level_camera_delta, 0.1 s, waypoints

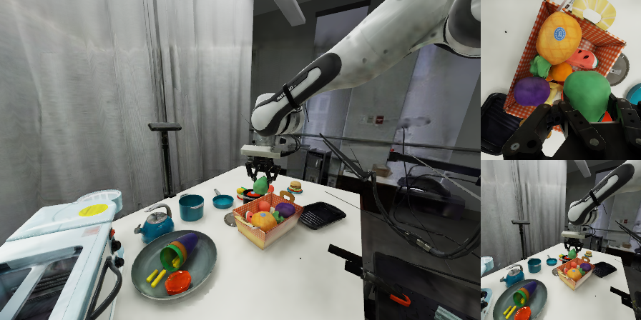R 98 289 637, 1 100 0, -93 1 36, 50. Camera 490, 1 28 96, 100 -4 0

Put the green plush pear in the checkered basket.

R500540500500500500460
